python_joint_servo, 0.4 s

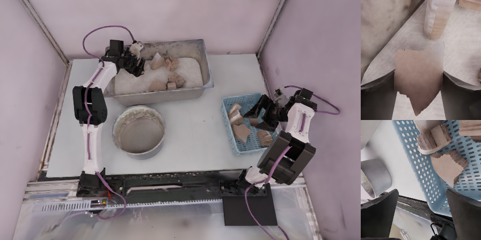R joints -33 85 64 -61 -40 -5, 262 -350 155, 46 47 -75, -26 -74 -62, 83. L joints -7 139 120 -27 24 27, 604 183 98, 60 -47 -64, -66 -75 -6, 63. Camera -158 -29 966, 46 -1 -89, -1 -100 1
right.servo_j([-0.584, 1.480, 1.119, -1.061, -0.706, -0.094])
right.gripper.move(0.083)
left.servo_j([-0.115, 2.419, 2.098, -0.470, 0.411, 0.466])
left.gripper.move(0.063)

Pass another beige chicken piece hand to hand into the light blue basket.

right.servo_j([-0.429, 1.565, 1.276, -1.067, -0.814, 0.019])
right.gripper.move(0.084)
left.servo_j([-0.176, 2.309, 2.033, -0.381, 0.489, 0.477])
left.gripper.move(0.052)
